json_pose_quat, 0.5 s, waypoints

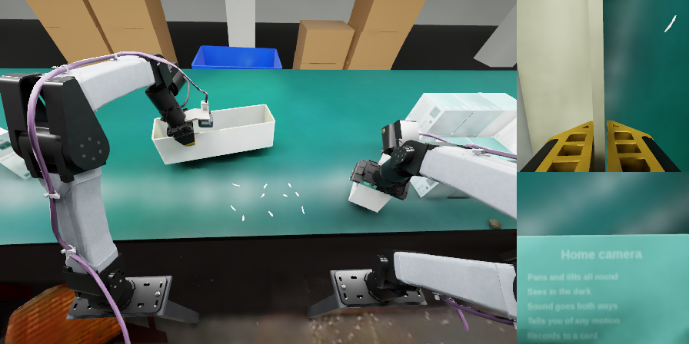R 258 -373 81, 39 -24 -89, -51 -86 0, 85. L 410 192 127, 5 -24 -97, -97 -23 0, 5. Camera -83 -2 546, 65 -4 -76, -3 -100 2
{"right": {"position": [0.258, -0.373, 0.081], "rotation": [0.064, 0.937, -0.257, 0.226], "gripper": 0.085}, "left": {"position": [0.410, 0.192, 0.127], "rotation": [0.077, 0.778, -0.616, 0.094], "gripper": 0.005}}

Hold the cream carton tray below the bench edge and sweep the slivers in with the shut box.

{"right": {"position": [0.261, -0.373, 0.093], "rotation": [0.063, 0.935, -0.257, 0.236], "gripper": 0.045}, "left": {"position": [0.409, 0.192, 0.130], "rotation": [0.078, 0.779, -0.616, 0.090], "gripper": 0.000}}
